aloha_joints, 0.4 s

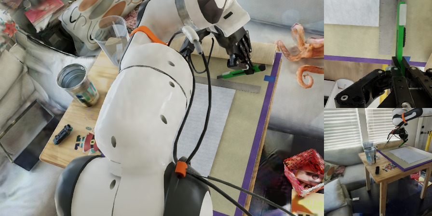R joints -6 34 -3 -68 -22 95 97, 675 -201 72, -17 -37 -91, 97 -22 -9, 8. Camera 151 -179 724, 51 26 -82, 13 -97 -22
[-0.102, 0.597, -0.059, -1.180, -0.383, 1.653, 1.692, 0.09]

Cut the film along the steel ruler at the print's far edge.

[-0.124, 0.612, -0.063, -1.156, -0.377, 1.646, 1.662, 0.00]
